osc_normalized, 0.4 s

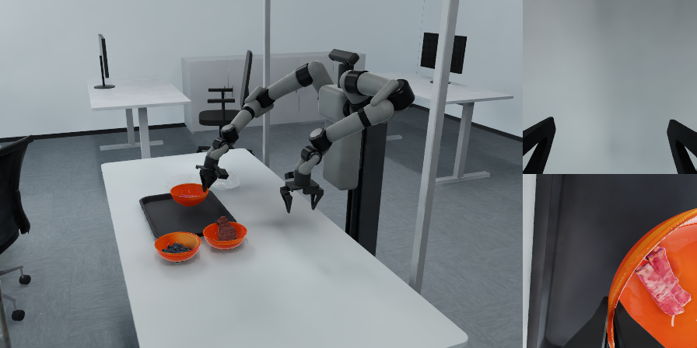R 543 -112 85, 29 9 -95, 91 28 30, 4. L 309 308 140, 2 0 -100, -100 1 -2, 89. Camera 967 1695 823, -33 -88 -34, -94 35 0

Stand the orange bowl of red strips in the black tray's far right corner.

[0.230, -0.188, -0.026, 0.008, 0.004, -0.178, 1.00, 0.000, 0.000, 0.000, 0.000, 0.000, 0.000, -0.98]
